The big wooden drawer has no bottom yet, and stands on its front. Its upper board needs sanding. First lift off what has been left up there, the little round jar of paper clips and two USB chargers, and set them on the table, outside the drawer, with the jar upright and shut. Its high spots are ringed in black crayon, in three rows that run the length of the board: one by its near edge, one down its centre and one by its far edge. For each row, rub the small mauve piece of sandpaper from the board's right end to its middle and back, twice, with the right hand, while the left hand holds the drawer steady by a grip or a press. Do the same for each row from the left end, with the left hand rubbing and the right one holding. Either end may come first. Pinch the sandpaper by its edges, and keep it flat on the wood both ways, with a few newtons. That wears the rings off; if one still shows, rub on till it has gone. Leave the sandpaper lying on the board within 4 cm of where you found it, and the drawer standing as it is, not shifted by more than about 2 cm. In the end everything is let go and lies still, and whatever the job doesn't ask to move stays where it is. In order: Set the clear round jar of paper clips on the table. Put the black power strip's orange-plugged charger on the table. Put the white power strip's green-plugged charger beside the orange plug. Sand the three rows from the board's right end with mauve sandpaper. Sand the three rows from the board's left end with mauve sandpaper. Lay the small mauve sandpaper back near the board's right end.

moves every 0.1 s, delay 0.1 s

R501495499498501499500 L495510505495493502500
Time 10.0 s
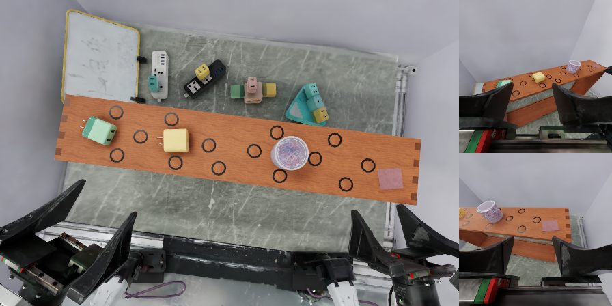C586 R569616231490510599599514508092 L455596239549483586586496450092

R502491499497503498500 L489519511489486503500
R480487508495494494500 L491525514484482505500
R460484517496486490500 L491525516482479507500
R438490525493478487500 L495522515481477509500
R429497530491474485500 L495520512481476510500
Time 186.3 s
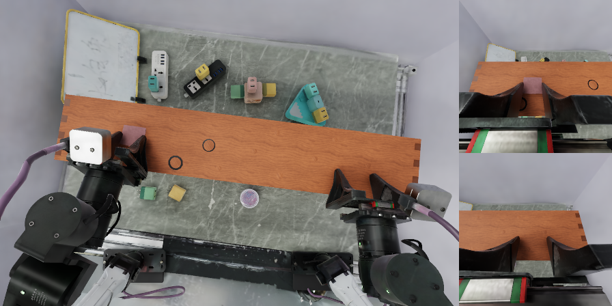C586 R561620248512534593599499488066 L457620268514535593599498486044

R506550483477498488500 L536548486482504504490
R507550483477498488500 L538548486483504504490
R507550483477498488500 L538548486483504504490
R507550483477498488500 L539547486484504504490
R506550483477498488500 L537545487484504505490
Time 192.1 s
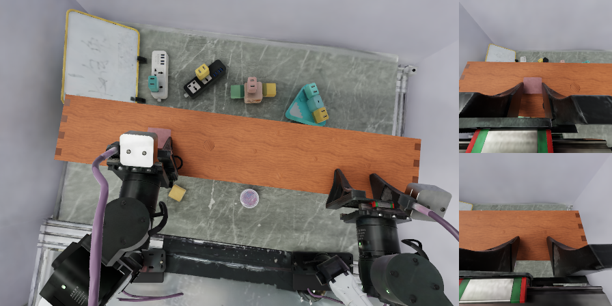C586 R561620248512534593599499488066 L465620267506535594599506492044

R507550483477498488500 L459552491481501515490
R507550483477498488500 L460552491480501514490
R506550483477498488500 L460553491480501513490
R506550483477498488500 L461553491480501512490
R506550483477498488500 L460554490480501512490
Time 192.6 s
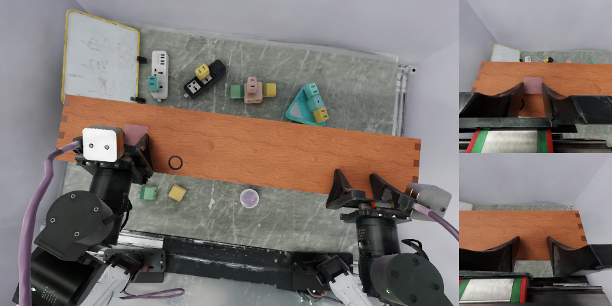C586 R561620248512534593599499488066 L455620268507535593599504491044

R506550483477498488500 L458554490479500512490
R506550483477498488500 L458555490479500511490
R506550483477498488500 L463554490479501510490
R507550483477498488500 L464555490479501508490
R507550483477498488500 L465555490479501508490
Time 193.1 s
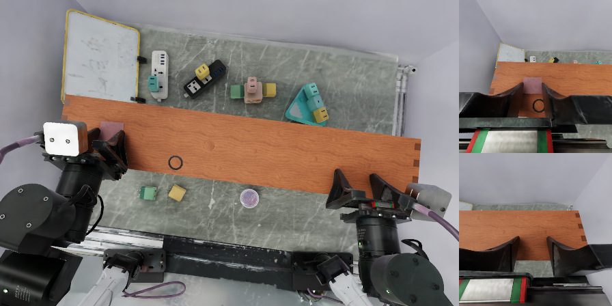C586 R561620248512534593599499488066 L442620270506536593600504492044

R507550483477498488500 L465555490479501507490
R506550483477498488500 L465555490479501506490
R506550483477498488500 L466555490479501505490
R506550483477498488500 L466555490479501504490
R506550483477498488500 L466554490479501503490
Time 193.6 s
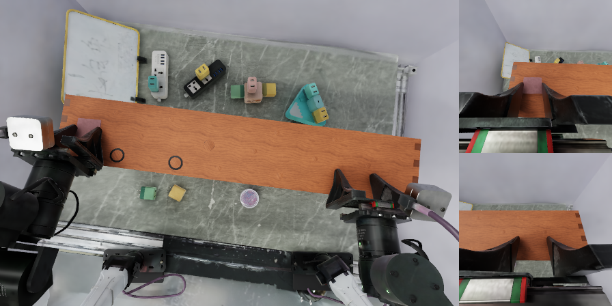C586 R561620248512534593599499488066 L431620272506536593600503492044

R506550483477498488500 L475554489480500503490
R507550483477498488500 L483554489480500504490
R507550483477498488500 L490554489479500504490
R507550483477498488500 L491554489479499504490
R506550483477498488500 L491554489479499504490
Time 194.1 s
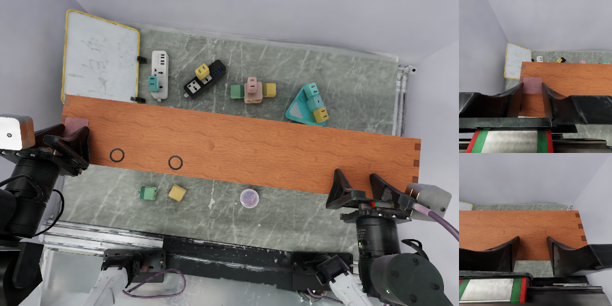C586 R561620248512534593599499488066 L427620272508536593600503491044

R506550483477498488500 L491554489480499504490
R506550483477498488500 L491554489480499504490
R506550483477498488500 L491554489479499504490
R506550483477498488500 L499522495491502500490
R507550483477498488500 L506489501503505496490
R507550483477498488500 L506493488500505496490
R507550483477498488500 L504498475497505497490
R506550483477498488500 L501497469499504498490
R506550483477498488500 L498495465501503499490
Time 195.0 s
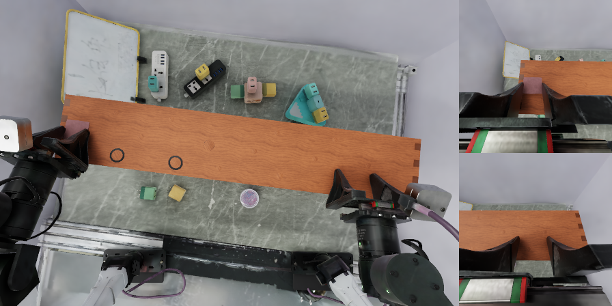C586 R561620248512534593599499488066 L427620269511538592599500489044

R506550483477498488500 L498498474
R506550483477498488500 L499507484501501500490
R506550483477498488500 L503519494497502500490
R507550483477498488500 L504525499495502500490
R507550483477498488500 L504524499494502500490
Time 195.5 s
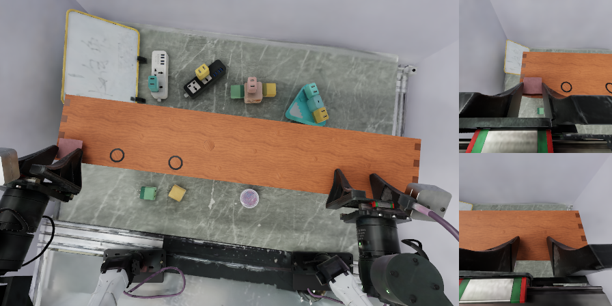C586 R561620248512534593599499488066 L426619262510536593599499489044

R507550483477498488500 L503524497493501499490
R506550483477498488500 L502533494489501499490
R506550483477498488500 L502544491484501499490
R506550483477498488500 L502548490482501499490
R506550483477498488500 L502552488480501498490
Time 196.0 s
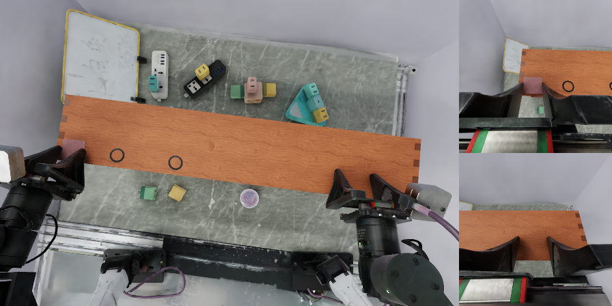C586 R561620248512534593599499488066 L426620262510537592599499489044

R506550483477498488500 L502552488480501498490
R507550483477498488500 L502552488480501498490
R507550483477498488500 L503550489480501498490
R507550483477498488500 L503550488481501498490
R506550483477498488500 L503550488481501498490
R506550483477498488500 L503549488481501499490
R506550483477498488500 L503550489480501498490
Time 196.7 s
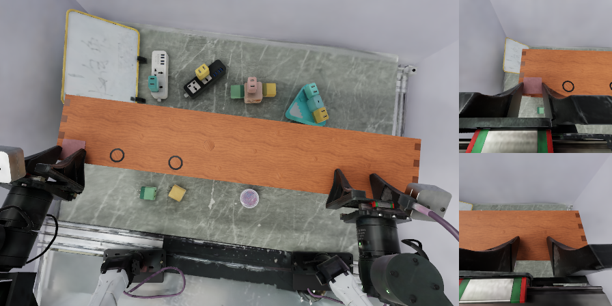C586 R561620248512534593599499488066 L426620262510536593599499489044

R506550483477498488500 L502550489480501498490
R506550483477498488500 L503549488481501498490
R507550483477498488500 L503548487481501498490
R507550483477498488500 L511548486480503495490
R507550483477498488500 L519548484479505492490
R506550483477498488500 L526548483479505493490
R506550483477498488500 L533548483479506493490
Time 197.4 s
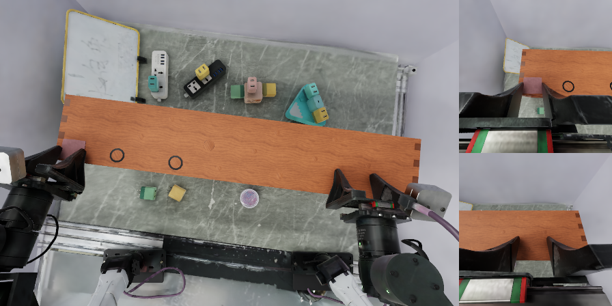C586 R561620248512534593599499488066 L426620262510536593599500490044

R506550483477498488500 L540548482479506494490
R506550483477498488500 L540548482479505494490
R506550483477498488500 L539553480477504496490
R506550483477498488500 L538559478475504497490
R507550483477498488500 L537561478475504498490
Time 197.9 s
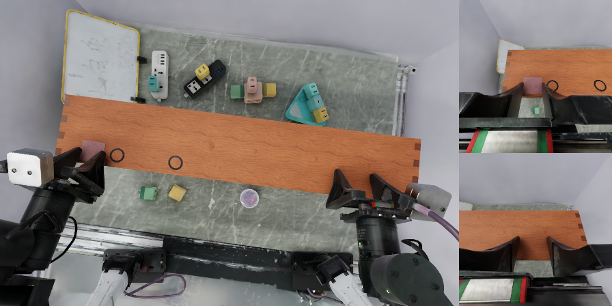C586 R561620248512534593599499488066 L437620260513536592599501486044

R507550483477498488500 L536562477474504499490
R507550483477498488500 L534562478474504501490
R506550483477498488500 L500500500500500500490
R506550483477498488500 L500500500
R506550483477498488500 L494499501
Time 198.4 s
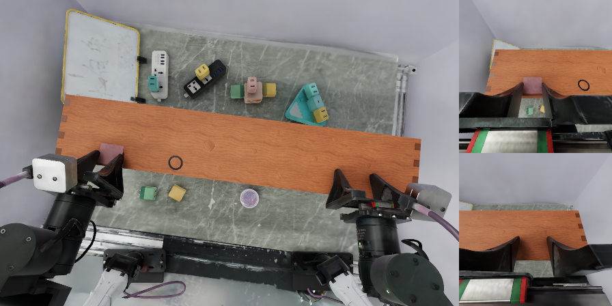C586 R561620248512534593599499488066 L444620259515535592599497485044

R506550483477498488500 L497502501
R507550483477498488500 L498503501
R507550483477498488500 L501529495488501502490
R507550483477498488500 L504556488477501504490
R506550483477498488500 L509563485474502504490
R506550483477498488500 L513566481472504505490
R506550483477498488500 L517565481473504505490
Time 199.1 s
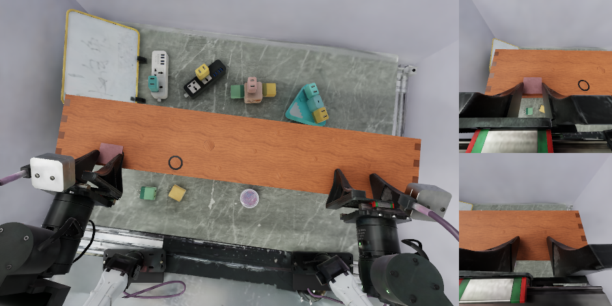C586 R561620248512534593599499488066 L444620259514535593599497487044

R506550483477498488500 L523565481473506505490
R506550483477498488500 L529564481473507505490
R507550483477498488500 L533564481473508504490
R507550483477498488500 L536562482474508504490
R507550483477498488500 L536561482475507504490
